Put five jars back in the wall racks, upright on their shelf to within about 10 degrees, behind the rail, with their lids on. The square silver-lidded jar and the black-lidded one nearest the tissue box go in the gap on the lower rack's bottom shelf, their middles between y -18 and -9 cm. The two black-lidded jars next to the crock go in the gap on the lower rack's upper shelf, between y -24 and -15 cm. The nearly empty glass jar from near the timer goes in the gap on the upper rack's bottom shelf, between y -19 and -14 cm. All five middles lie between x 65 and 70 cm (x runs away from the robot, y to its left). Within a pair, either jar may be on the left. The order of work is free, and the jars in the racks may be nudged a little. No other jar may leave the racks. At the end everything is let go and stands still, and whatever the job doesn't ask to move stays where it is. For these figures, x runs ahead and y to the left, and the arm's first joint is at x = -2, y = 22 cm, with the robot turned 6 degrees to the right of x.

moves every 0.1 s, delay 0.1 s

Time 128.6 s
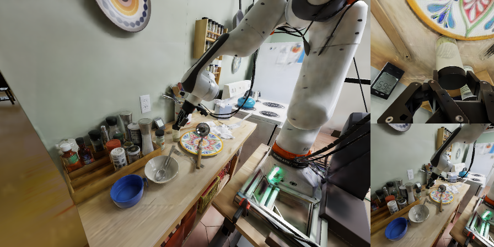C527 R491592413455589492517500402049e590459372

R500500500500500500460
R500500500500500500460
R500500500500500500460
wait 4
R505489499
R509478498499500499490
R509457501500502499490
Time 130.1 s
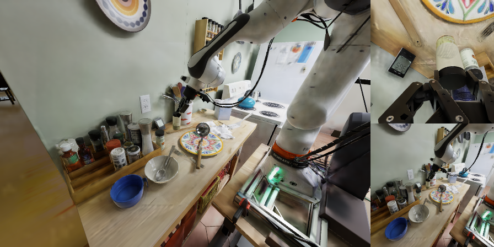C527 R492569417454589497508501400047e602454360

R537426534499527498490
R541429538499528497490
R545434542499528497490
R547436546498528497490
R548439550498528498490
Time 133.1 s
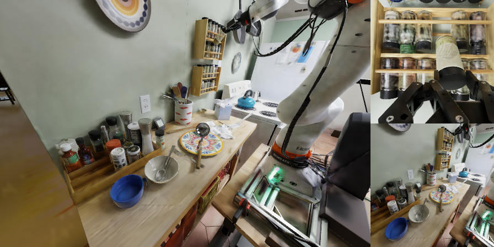C527 R567449522430538561434500425047e616453368

R497504513
R497504511
R498503509
R499501505
hold
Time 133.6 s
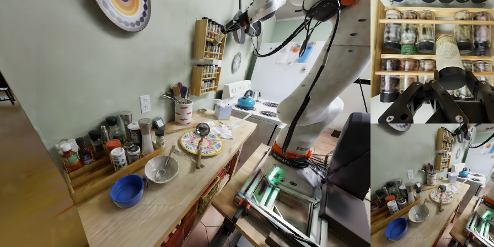C527 R566451526431539561435501424047e615454371

R501498498
R501499497
R501500497
R500501497
R500501497
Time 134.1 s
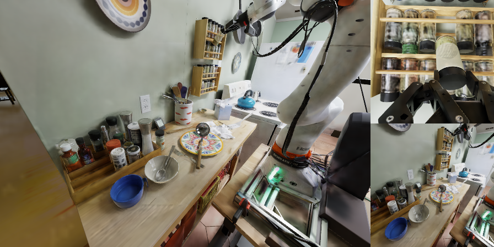C527 R566450526430539561435501424047e614454372

R500501497
R500501497
R500501497
R500501497
R500501497
R500501497
R500501497
R500501498
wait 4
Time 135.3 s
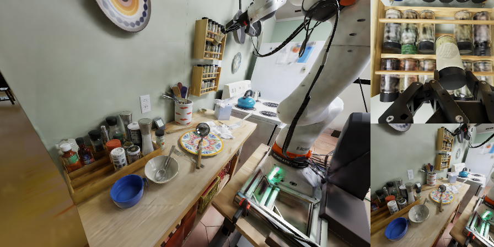C527 R566450525430539560435501424047e615454371

R495505505
R489509510501500501490
R485513514
R483515519502501502490
R485516523
R486516525502502500490
R488516524501502498490
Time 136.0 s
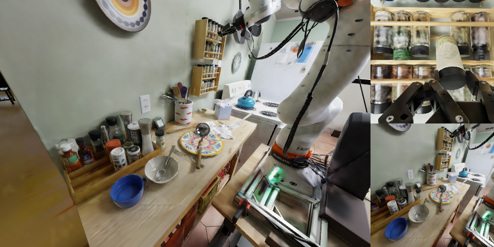C527 R561455527428537559436499423047e613454373

R489515524500502497490
R490513523498502495490
R490512522496502492490
R491512520495502491490
R492512517495502492490
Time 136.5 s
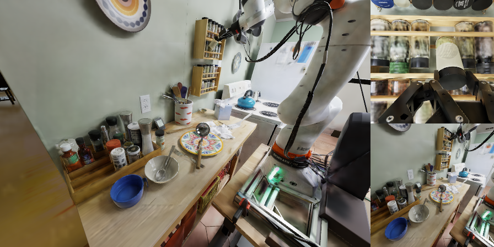C527 R557462531430542557437499423047e611455377

R493513517496503494490
R494514517497503495490
R493516519498503497490
R493517521498503497490
R494515524496503495490
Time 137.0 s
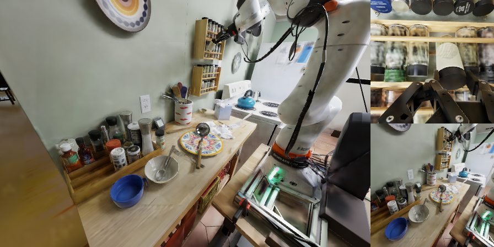C527 R553466533431546556437500422047e610456381

R495513527495503493490
R496507527492504489490
R497501526490503486490
R498497524489504484490
R500497524488504483490
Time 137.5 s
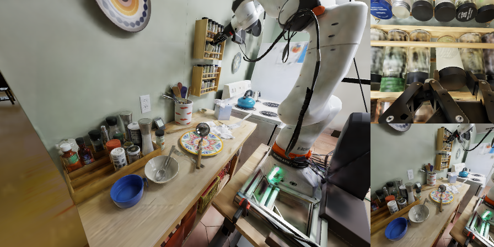C527 R551469536436557552437500423047e607459387

R500498520490504486490
R500499516492504489490
R501501512493504491490
R502502508494504492490
R503501508495504493490
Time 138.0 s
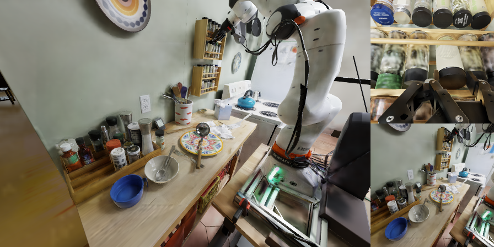C527 R549468537444570545437499422047e604464396

R504502509497504495490
R504502510498504496490
R504503510498504496490
R504503510498504497490
R504504510498504497490
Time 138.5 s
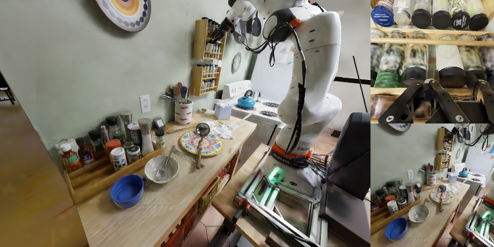C527 R549467537446572543437499422047e603465399

R504502509499503497490
R505500507500502498490
R504500505
R503500503
hold
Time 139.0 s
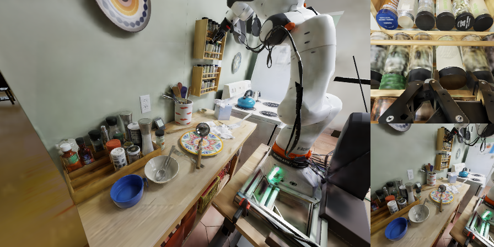C527 R550468539449574544435499424047e602468402

hold
hold
hold
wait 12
R499500498500500500514
R499500498500500500508
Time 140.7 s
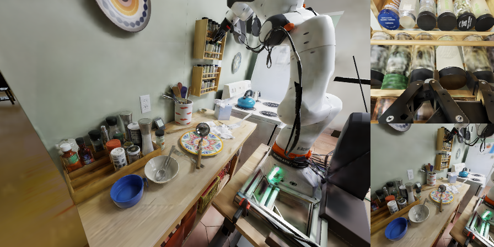C527 R550468539449574544435500424047e602468402

R499500498500500500508
hold
hold
hold
hold
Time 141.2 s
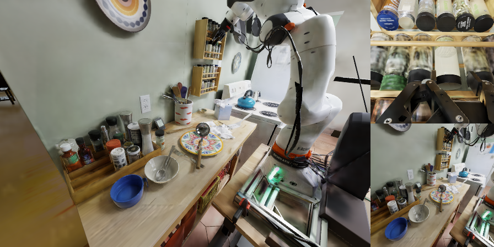C527 R550468539449574543435499424055e602467402

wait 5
R505498492499499500500
R510496483
R521486472499498502511
R530477462500498503511
R544474453502498505530
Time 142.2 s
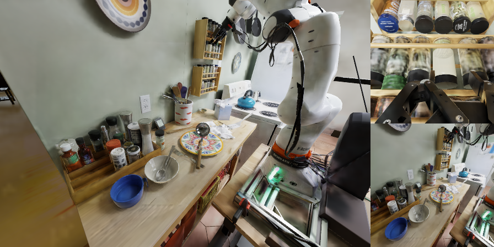C527 R553466535448574543435499424063e604465397

R554476446503498506522
R557484447504498506520
R554491452505498507510
R545498463504498506500
R537502474504499505500
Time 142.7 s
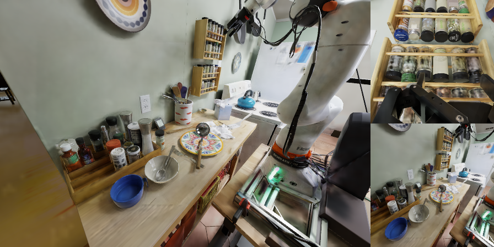C527 R572457519446571546435500424089e613456378

R527504480502499504500
R519504483502499503500
R510501490501499503500
R505498495
R503496500
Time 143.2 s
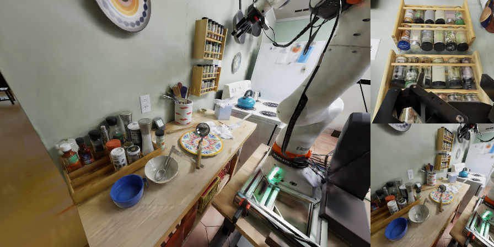C527 R582460510445570546435499424089e618453367

R502495503
R502494505
R501493505503500502500
R501493505
R501495503
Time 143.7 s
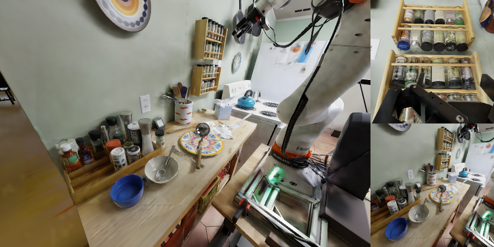C527 R582460510445569547436500424089e618453366

R500497502
R500498502
hold
hold
hold
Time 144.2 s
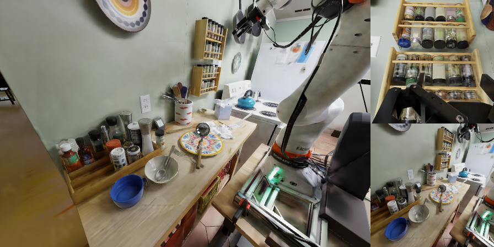C527 R582459511443568547436500423089e618453366

hold
hold
hold
hold
hold
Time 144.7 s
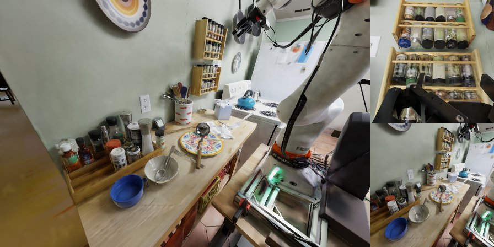C527 R582459511443568547436500423089e618453366

hold
hold
hold
hold
hold
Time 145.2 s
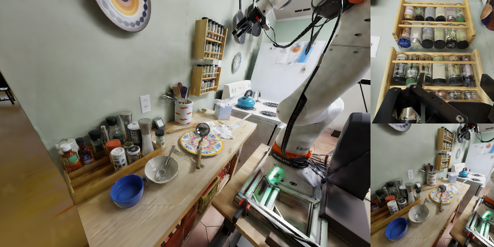C527 R582459511443568547436500423089e618453366

done
